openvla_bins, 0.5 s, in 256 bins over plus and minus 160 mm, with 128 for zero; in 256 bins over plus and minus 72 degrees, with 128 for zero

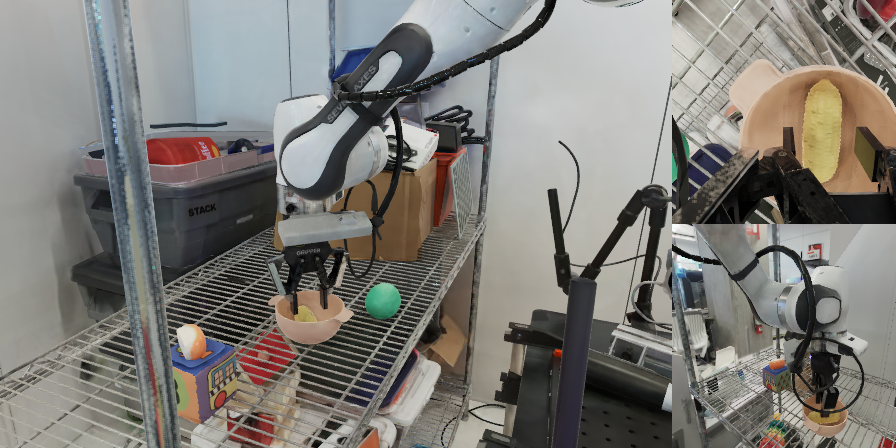R -46 138 880, 2 95 30, -94 12 -31, 49. Camera 469, 0 -95 -31

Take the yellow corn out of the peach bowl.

130 140 131 128 128 128 138
